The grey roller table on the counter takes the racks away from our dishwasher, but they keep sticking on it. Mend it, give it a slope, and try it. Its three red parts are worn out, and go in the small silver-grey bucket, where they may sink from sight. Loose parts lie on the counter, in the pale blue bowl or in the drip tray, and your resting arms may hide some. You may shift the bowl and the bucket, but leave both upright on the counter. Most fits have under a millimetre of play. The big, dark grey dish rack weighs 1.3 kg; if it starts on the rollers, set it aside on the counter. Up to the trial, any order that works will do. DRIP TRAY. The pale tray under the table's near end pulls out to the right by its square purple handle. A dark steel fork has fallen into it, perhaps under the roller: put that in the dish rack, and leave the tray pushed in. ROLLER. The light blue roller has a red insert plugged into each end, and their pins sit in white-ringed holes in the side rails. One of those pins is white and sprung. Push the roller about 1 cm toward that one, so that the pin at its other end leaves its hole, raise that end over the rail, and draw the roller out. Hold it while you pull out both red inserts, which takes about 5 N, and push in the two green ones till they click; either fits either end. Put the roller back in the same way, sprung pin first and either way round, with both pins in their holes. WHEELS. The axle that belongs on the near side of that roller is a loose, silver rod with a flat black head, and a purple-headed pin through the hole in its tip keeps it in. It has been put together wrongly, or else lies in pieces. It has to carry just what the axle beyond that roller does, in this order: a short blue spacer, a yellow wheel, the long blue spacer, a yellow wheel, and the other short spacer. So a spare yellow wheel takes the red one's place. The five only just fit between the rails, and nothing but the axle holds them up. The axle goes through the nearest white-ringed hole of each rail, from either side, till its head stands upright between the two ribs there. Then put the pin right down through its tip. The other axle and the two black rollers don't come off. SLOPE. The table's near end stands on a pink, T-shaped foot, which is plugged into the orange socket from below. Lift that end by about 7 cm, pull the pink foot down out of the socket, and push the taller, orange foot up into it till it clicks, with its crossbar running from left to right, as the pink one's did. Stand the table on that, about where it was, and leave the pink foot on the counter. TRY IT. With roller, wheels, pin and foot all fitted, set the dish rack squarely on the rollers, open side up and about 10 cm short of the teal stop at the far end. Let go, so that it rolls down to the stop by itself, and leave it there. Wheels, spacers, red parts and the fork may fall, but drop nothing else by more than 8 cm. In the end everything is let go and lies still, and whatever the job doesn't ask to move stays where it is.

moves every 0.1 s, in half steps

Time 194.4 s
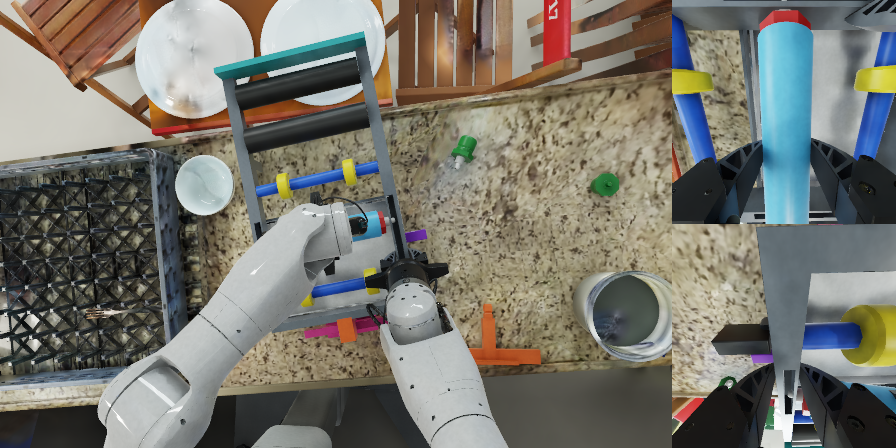C583 R503753239493592540402501481024e527630169 L465750245492600498520499402052e425653191

L470490496
R498500500 L472492496
R500500502 L484494501
L496494504
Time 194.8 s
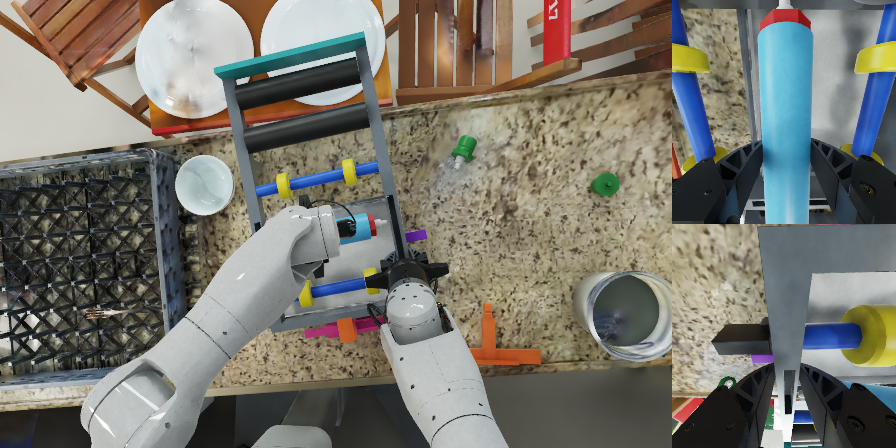C583 R503753239493592540402500481024e527630169 L461749244491600497521499402052e422650190

L500496504
L500496504
L500496504
L500496504
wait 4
L498482500
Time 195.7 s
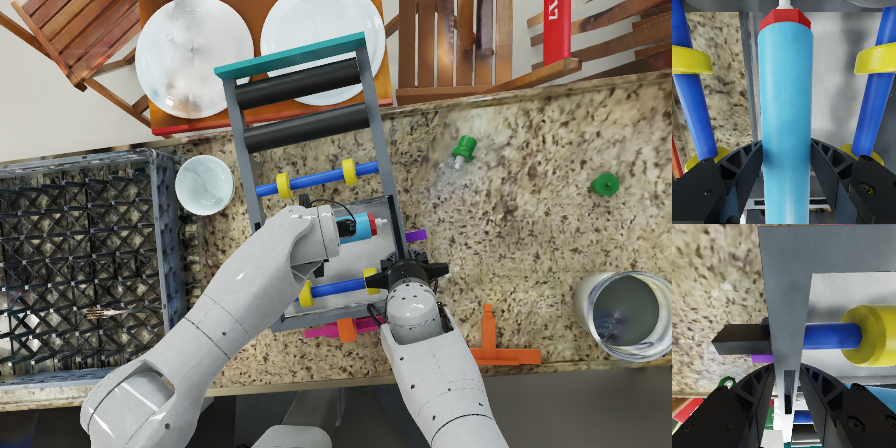C583 R503753239493592540402500481024e527630169 L461748244491600498520499402052e421648190

L498464500
L503434484505500482490
L507414464509500463490
L508402440512500441490
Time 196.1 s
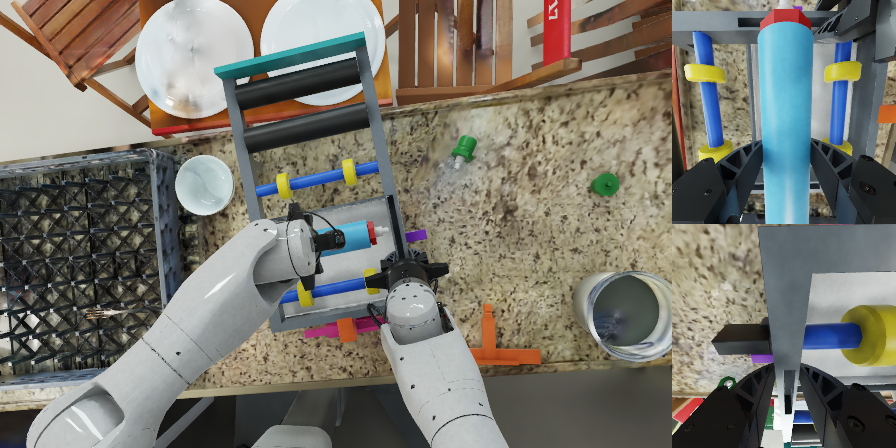C583 R503753239493592540402500481024e527630169 L463736239510599502519500402052e408638184

L509404428515500429490
L505414424511498433490e333452430
L505424436510498441490e360480436
L499450456507500460490
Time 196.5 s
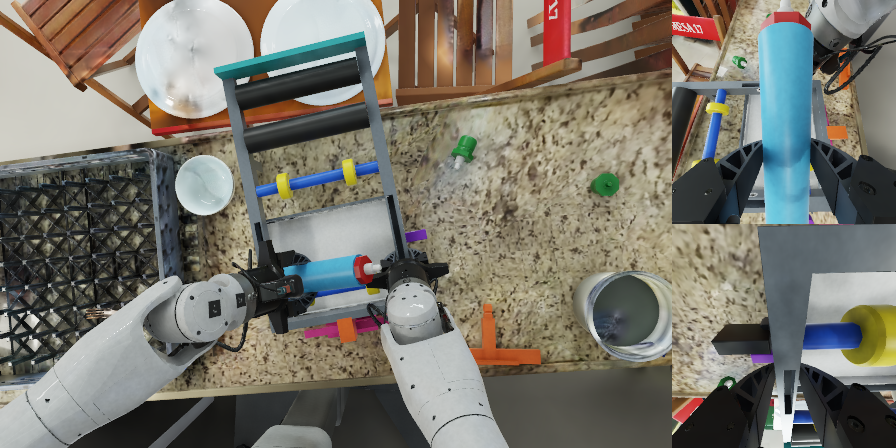C583 R503753239493592540402500481024e527630169 L465720226552585510519500402052e378628173

L500468472504500476490
L501486488503498488490
L500496494
hold
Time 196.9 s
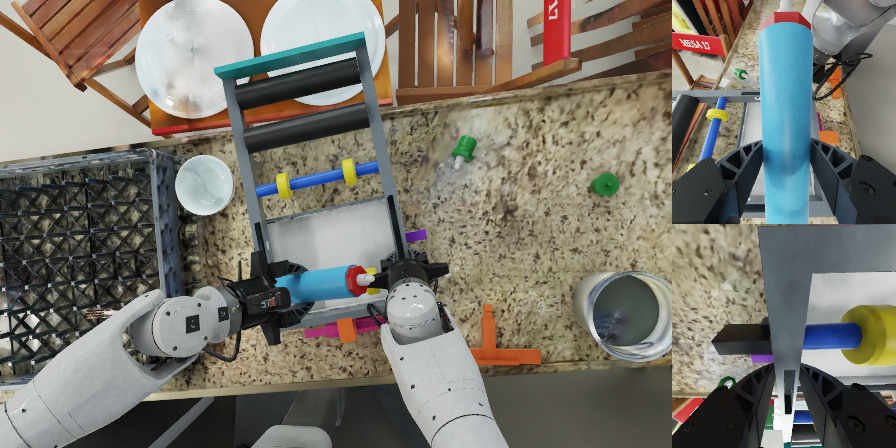C583 R503753239492592540402500481024e527630169 L464718224558580512520500402052e371629170

hold
hold
R500500502500500500540
R500500502500500500540
R500480496500500500533
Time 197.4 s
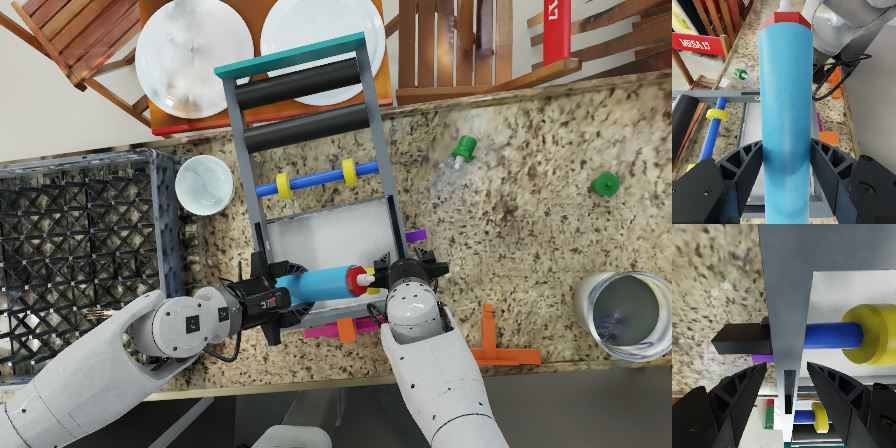C583 R503753239492592540402500481055e527630169 L464717224559580512520500402052e371629170

R501460490500500500514
R505460514485516511500
R507474537468530522500
R504478558464538527500
